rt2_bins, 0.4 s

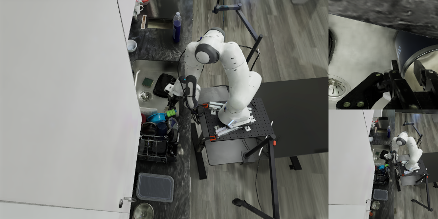R 393 -164 -57, 26 4 -96, -7 100 3, 29. Camera 528 568 1369, -6 -45 -89, -99 11 1

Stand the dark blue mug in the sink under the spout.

0 128 128 128 129 128 127 255
